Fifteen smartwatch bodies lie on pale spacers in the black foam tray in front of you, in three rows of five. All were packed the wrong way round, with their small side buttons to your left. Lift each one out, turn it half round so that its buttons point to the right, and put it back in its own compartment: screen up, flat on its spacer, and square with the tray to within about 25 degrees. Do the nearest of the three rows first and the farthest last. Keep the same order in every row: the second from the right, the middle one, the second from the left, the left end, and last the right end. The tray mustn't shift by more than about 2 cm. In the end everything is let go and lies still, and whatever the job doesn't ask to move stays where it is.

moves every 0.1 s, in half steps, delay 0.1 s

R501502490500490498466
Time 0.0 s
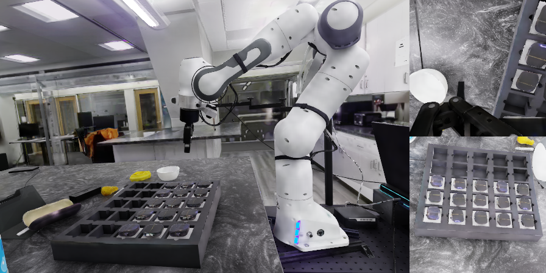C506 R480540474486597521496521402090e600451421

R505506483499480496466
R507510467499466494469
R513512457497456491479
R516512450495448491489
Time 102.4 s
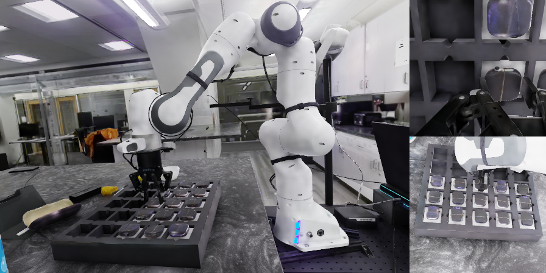C506 R454571423500600500598500481044e556446430

hold
hold
hold
hold
R502496500500500500514
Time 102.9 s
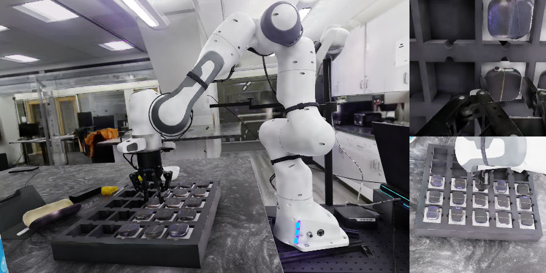C506 R454571423500600500598500482044e556446430

R502494500500500500512
R502478498500500500512
R502462498
R500456476
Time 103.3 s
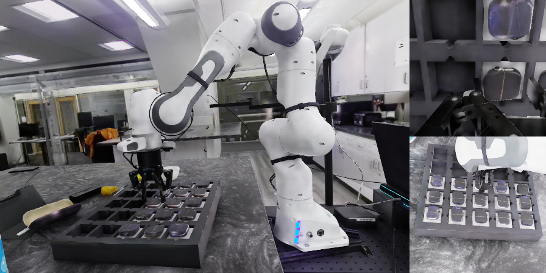C506 R454570423499600500598501482056e557445430

R495454455
R489466426501500496500
R485478413
R484490417
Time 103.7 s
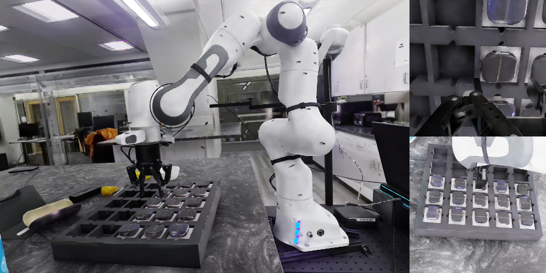C506 R453565418498600500599502484056e560445431

R483504427501504496500
R483516441501504494500
R481522449501504494500
R482520461501506496500
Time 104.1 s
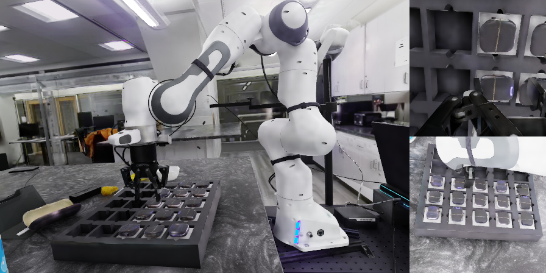C506 R453564408498600500599502486056e559445430

R480522471501506496500
R481524477498506498500
R483526481498506498500
R483528481498506498500
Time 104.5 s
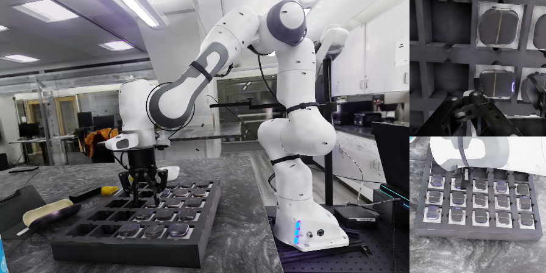C506 R453566406499600500599501487056e557445428

R485528481500506498500
R485530481
R487526482
R488522484
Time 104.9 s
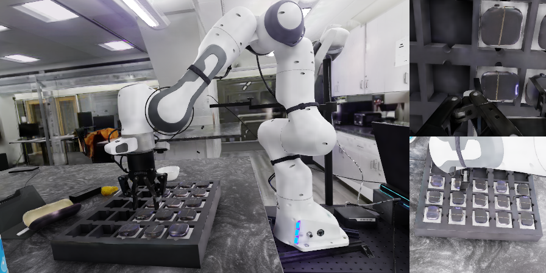C506 R452569406499600501599501486056e555446427

R488516484498506498500
R488512484498506498500
R488510484
R488510484
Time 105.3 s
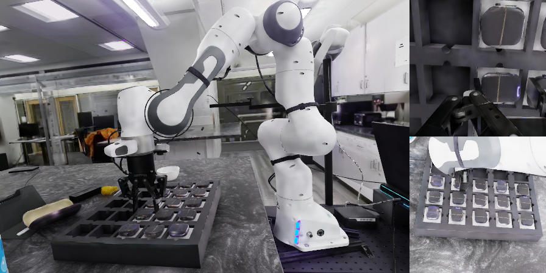C506 R452570405500600501599500486056e554446426

R488508486
R489506490
R492504497
R496500501
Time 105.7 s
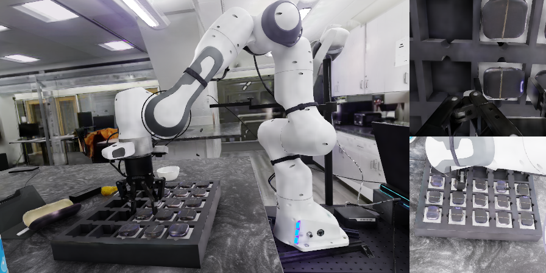C506 R451571403500600500599500484056e552446425

hold
R501496504
R504496503
R504498503
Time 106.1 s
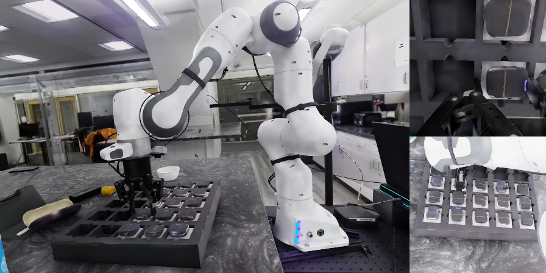C506 R450572403500600501599500484056e551446424

R504498503
R504498503
R504498501
R504498501
R504498499
R504498499
R504498501498498500476
R504498501498498500476
R504496501498498500479
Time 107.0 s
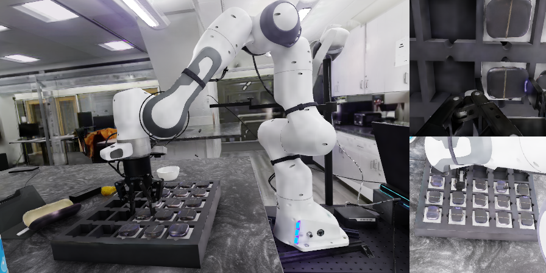C506 R450572403500600501599500483049e551446424

R504496501500498500488
R504484501500498500489
R506470501500498500489
R504454499500516500490
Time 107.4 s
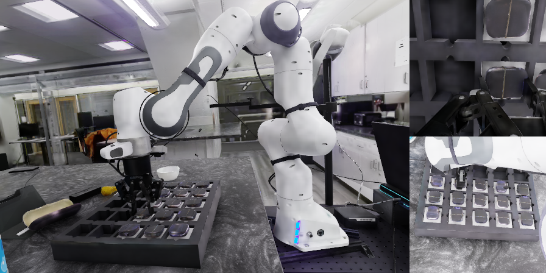C506 R450571403500600500599500483044e552446425

R502442498500532500490
R498454500502578500490
R496470501502614500490
R495486503504634499490
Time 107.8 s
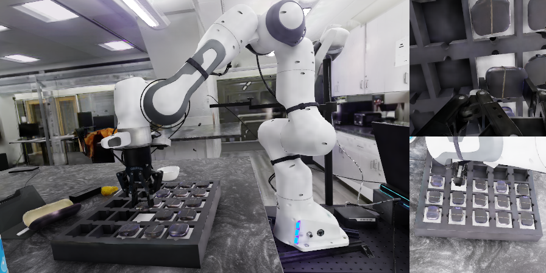C506 R451564403500600498593499463044e556446427

R495498505504608499490
R495502505505614497490
R495502505505624497490
R495502505506600499490
